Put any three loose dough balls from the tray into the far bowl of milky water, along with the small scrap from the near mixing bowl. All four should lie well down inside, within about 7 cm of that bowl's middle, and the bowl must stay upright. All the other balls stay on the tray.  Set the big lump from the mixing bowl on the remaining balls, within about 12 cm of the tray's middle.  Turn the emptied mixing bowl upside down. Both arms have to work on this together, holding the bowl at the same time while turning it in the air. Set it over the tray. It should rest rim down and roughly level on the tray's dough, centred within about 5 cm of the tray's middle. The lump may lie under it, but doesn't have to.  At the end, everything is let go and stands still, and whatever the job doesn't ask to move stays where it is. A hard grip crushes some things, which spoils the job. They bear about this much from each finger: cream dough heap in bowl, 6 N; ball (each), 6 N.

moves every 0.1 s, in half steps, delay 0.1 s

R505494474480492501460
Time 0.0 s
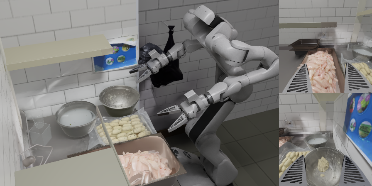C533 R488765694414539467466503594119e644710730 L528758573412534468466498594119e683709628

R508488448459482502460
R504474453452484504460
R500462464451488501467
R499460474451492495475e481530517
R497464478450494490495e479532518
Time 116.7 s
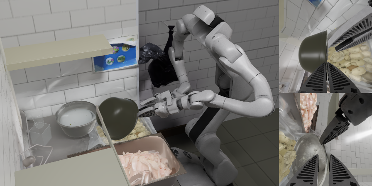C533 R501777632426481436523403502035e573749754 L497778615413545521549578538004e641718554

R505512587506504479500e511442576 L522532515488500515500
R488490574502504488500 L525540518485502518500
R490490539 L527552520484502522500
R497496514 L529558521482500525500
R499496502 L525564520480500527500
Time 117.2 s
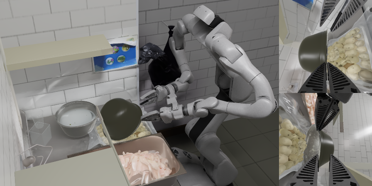C533 R501779648422494437509400499035e574738769 L503788618407533516536590526004e643724559

R497496501 L520564516479500529500
R498496499 L511560510480500527500
R498496499 L507556509482500525500
R498496499 L502546505486500521500
Re515498501 L501540504488500517500
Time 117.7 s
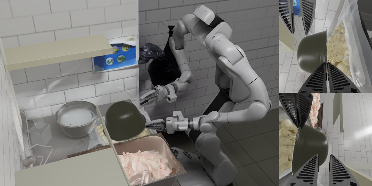C533 R501779648422494437509400499035e575738769 L508804622402513512515599509004e642737571

Re516498502 L497528501491500514500
R507502498 L497522501493500512500
L497510501495500507500
L497502503
L499496502
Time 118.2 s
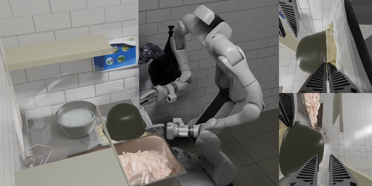C533 R501778648422494437509400499035e576738769 L508810622401505511506600502004e638744577

L499496502
L499496502
hold
hold
hold
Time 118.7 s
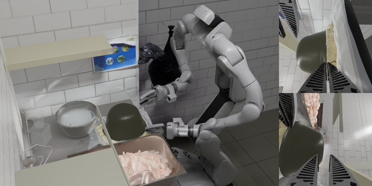C533 R501778648422494437509400499035e576738769 L508810622401505511506600502004e638744577

hold
hold
L500500500500500500514
L500500500500500500511
L500500500500500500506
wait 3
L510500497
L518500496
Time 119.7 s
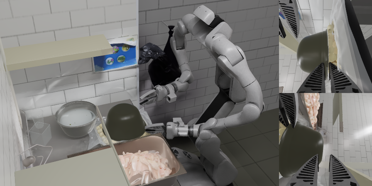C533 R501778648422494437509400499035e576738769 L508810622401505512505600502014e639744576

L532498495
L537496492
L543488492
L546480491
L548474492
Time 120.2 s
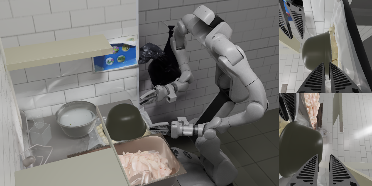C533 R501778648422494437509400499035e576738769 L515807622401504512505600502014e643740575

L546474491
L541476493
L536480494
L523490496
L510500495
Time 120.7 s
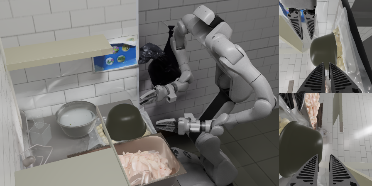C533 R501778648422494437509400499035e576738769 L524800621401504512505600502014e649734571

L504504495
L502504494
L502504494
L501504496
hold
hold
